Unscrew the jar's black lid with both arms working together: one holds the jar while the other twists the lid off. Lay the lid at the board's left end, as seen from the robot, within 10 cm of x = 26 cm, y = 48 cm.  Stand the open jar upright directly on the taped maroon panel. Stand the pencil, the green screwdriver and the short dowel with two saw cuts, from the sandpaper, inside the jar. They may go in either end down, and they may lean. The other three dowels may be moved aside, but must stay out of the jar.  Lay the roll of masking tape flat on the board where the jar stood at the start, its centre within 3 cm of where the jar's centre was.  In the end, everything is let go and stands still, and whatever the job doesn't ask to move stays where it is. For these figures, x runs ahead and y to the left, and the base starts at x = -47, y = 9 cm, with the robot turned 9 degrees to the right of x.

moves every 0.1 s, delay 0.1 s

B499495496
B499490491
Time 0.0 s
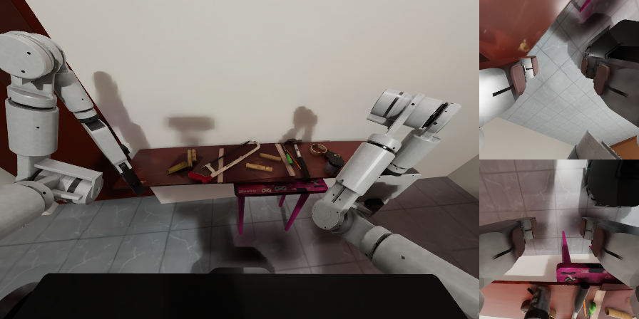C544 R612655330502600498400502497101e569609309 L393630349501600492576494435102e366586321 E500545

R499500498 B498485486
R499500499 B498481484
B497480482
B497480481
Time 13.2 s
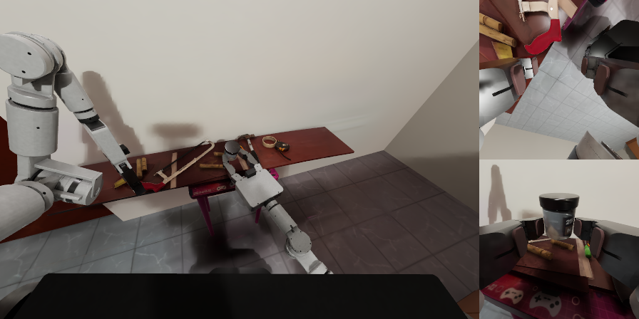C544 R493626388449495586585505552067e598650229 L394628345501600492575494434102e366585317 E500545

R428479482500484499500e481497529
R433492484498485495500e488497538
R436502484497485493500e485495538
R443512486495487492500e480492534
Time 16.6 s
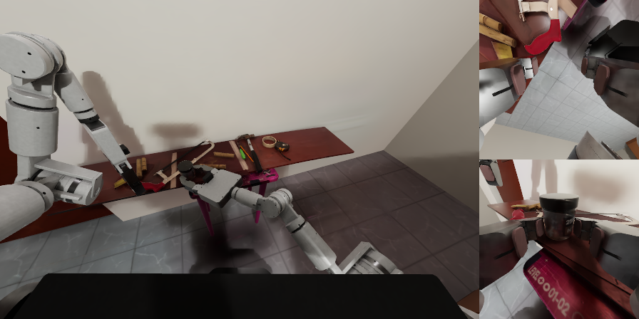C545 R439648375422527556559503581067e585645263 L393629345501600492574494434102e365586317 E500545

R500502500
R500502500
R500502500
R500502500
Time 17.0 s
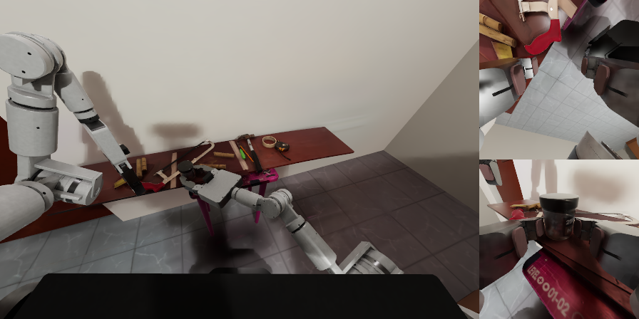C545 R439648375422527556559503581067e585645264 L393629345501600492574494434102e365586317 E500545

Re505499506
Re504499506
hold
R500500500500500500511
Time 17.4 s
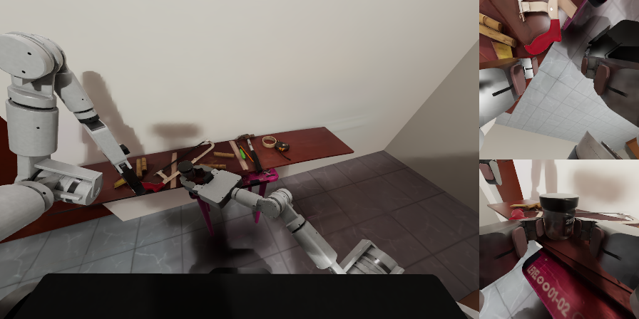C545 R439649375422527556559503581066e587645265 L393629345501600492574494434102e365586317 E500545

R500500500500500500511
hold
hold
hold
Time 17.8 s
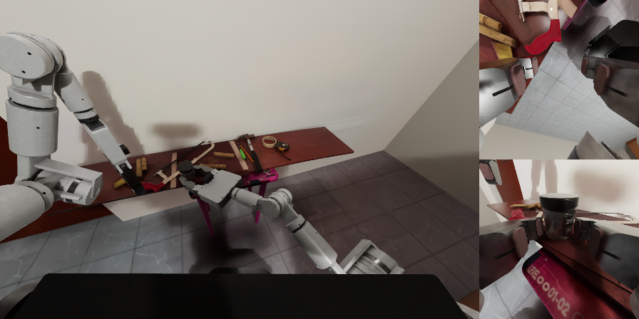C545 R439649375422527556559503581075e587645265 L393629345501600492574494434102e365586317 E500545

hold
hold
hold
hold
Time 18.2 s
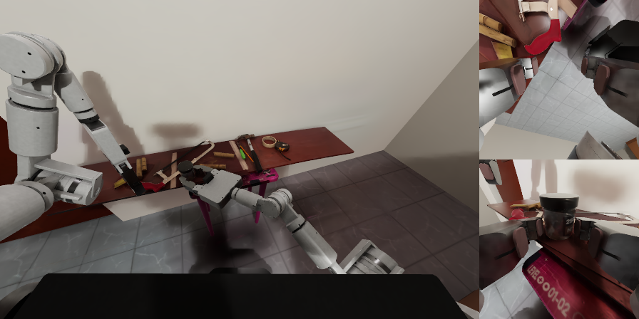C545 R439649375422527556559503581076e587645265 L393629345501600492574494434102e365586317 E500545

hold
hold
R500499500
R500498500
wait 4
L503499502e502499501
L509499507500503499500e507498503
L517499513500507497500e513497506
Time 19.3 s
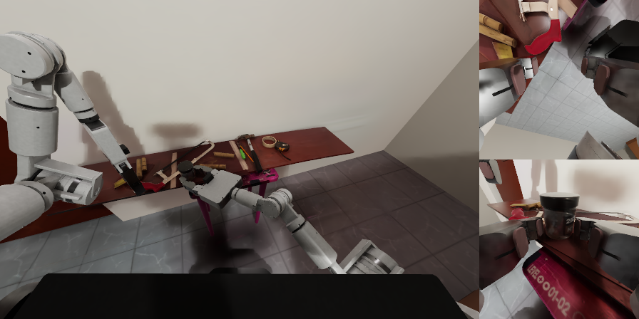C545 R439649375422527556559503581076e587645265 L393629346501600492574494433102e366585318 E500545

L526499518501510496500e520496508
L532498523501512496500e526494510
L537497527502514497500e532492512
L540497528502515498500e535490511
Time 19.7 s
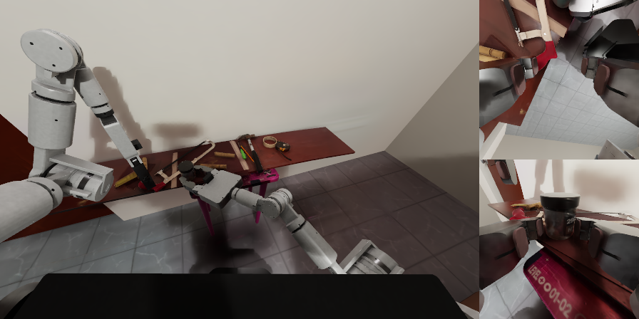C544 R439648375421527555558503582076e588644266 L405627354505600493563492423102e375583321 E500545

L540497528502516498500e537489510
L539497528503517499500e538488509
L538497527504518500500e538487507
L534496524503518501500e536486505
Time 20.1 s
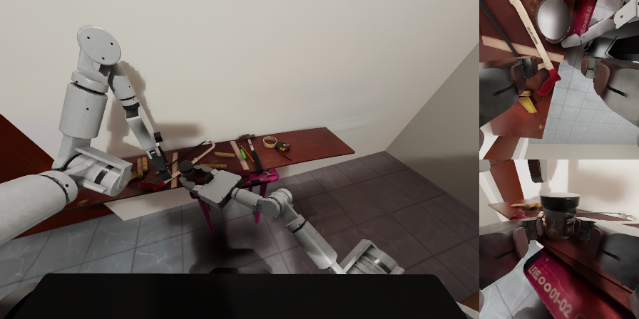C544 R439648375421527555558503581076e588644266 L421627367506600496541494409102e390578325 E500545

L530496521503516502500e534486504
L526496518503514503500e530488502
L521497514503512503500e525489501
L515497510502510502500e519492500
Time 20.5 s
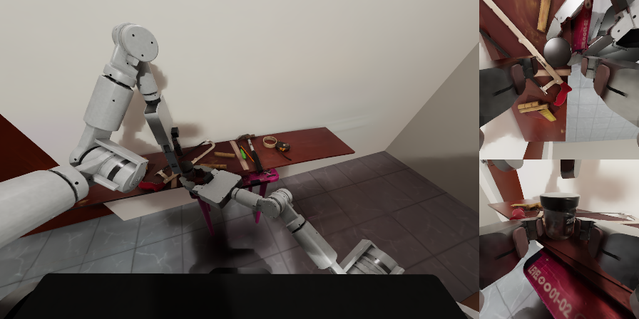C545 R438649375422527557560503580076e585645264 L431627376502600500517500402102e401575327 E500545

L508498506501506502500e511495500
L503499502e504497500
hold
hold
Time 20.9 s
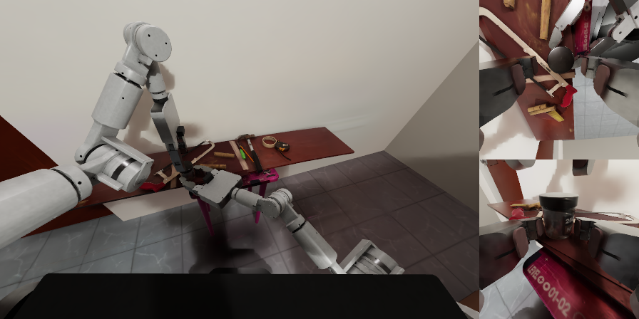C545 R438649375422527557560503580076e585645264 L434626378500600501510501400102e405573327 E500545

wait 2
R500499500 L500506499500500500491
R499498501 L500511499500500500491
R499498501 L499514498500500500507
R500498501 L499514498
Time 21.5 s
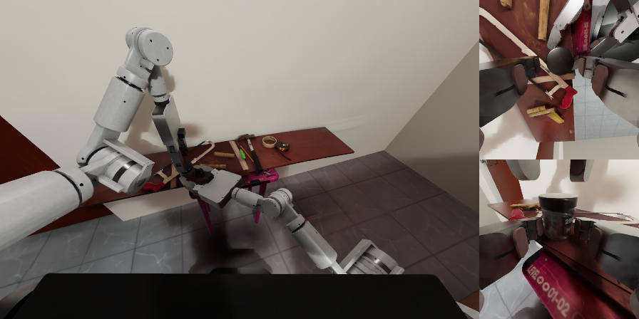C545 R438649375422527557560503580076e585645264 L435629377500600501509501400093e405575327 E500545

L500509498
L500509499e492505500
L500512500e491506499
L498512500
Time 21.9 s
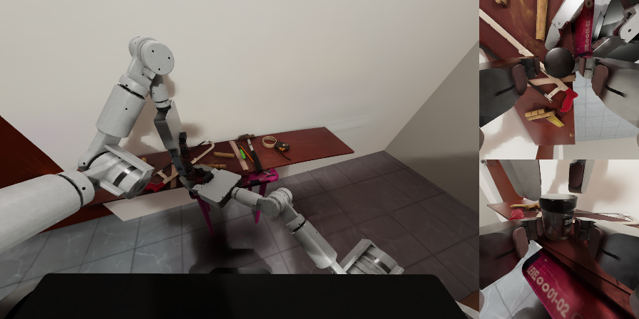C545 R438649376422527557560503580076e585645264 L435634377500600502509502400094e403579326 E500545

Re503498506 L499508500
Re504498507 L500505500
L500503500
R500500500499500500492 L500501500500500500484
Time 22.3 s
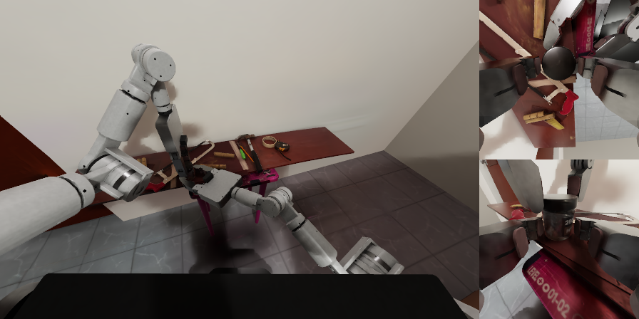C545 R438649376422527557560503580076e585645265 L435637377500600501509501400093e402581326 E500545

R499499500499500500492 L500501500500500500480
hold
L500500500500500500505
hold
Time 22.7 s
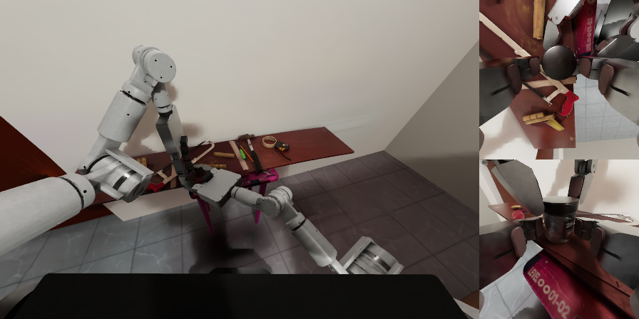C545 R437648376422527557560503580068e585645266 L435637377500600501509501400075e402582326 E500545

hold
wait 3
L500500500500500500496
L500501500
R501501500500500500492 L500501500500500500507
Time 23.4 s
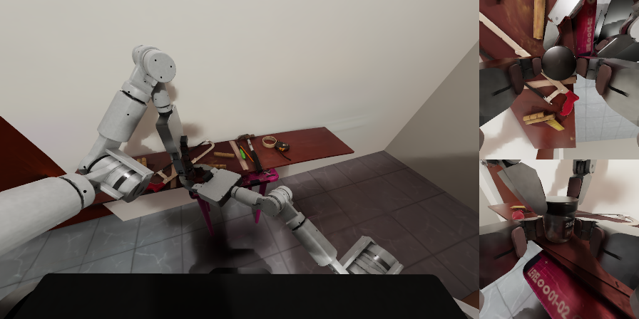C545 R437648376422527557560503580068e585645266 L435637377500600501509501400070e402582326 E500545

R501501500500500500491 L500501500500500500505
L500501500500488500500
R500499500500500500508 L500501500500476499507e502502499
L501500499500469499500e504503499
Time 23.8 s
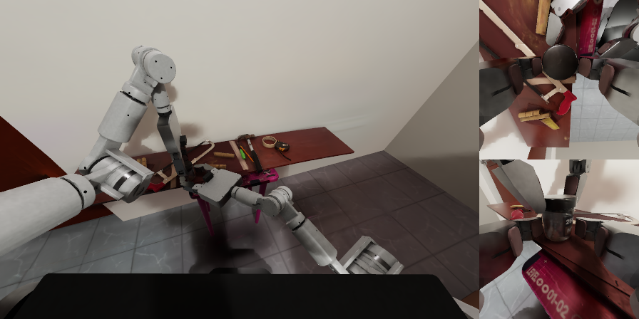C545 R439648376422528556559503581059e587644267 L435637377499600502523502403070e404582325 E500545

L500500500500464500500
Re504499505 L501500500500457499500
Re505499506 L502500499500450499500
R500500500501500500505 L502501499500448499500
